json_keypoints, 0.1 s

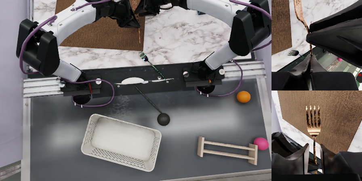R 277 -6 136, 32 66 -68, 0 -72 -70, 22. L 218 7 132, 13 -69 -71, 4 -72 70, 3. Camera -176 42 849, 14 -1 -99, -8 -100 0
{"right": {"points": [237.8, -85.5, 217.5, 276.5, 8.7, 150.6, 276.5, -21.1, 121.6]}, "left": {"points": [202.5, 89.7, 217.6, 218.6, -1.1, 139.9, 217.7, 15.5, 123.9]}}

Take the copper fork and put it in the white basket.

{"right": {"points": [238.7, -96.9, 229.0, 277.3, -2.4, 162.5, 277.6, -32.6, 133.1]}, "left": {"points": [204.1, 89.1, 218.0, 220.4, -0.6, 139.3, 219.6, 13.7, 125.4]}}
